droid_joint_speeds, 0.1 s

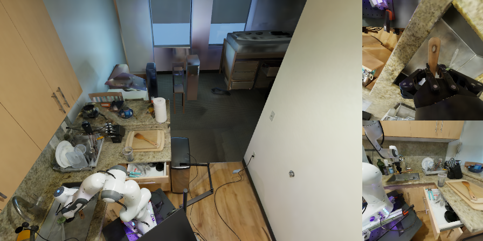R joints 13 -4 36 -139 -1 137 47, 326 357 102, 5 -2 -100, -3 100 -2, 27. Camera -611 77 1547, 58 -47 -67, -63 -78 0

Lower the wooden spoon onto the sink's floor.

[0.44, 0.86, -0.28, 0.38, -0.83, 0.25, 0.80, 1.00]
